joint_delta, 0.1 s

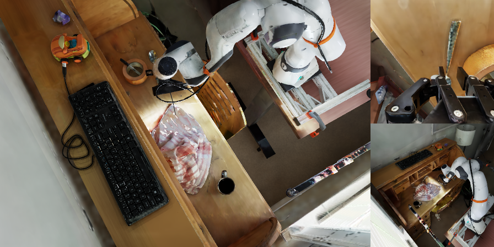R joints 0 32 -22 -117 -29 151 112, 552 -275 63, -4 -42 -91, 96 -25 8, 28. Camera 759 337 1335, -15 -25 -96, -88 47 1

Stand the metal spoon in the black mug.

R479564511538511528493499
